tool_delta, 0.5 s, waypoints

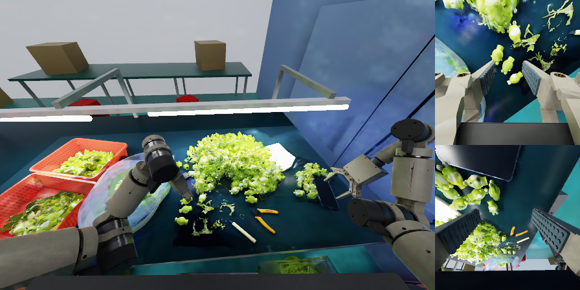R 492 548 333, -38 93 -1, 2 0 -100, 76. L -140 556 309, 9 99 9, 77 -1 -64, 43. Base. Head 0 41. Camera 679, 0 66 75, 100 0 0

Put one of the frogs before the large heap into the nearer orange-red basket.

R500500500 L512469565501486499499
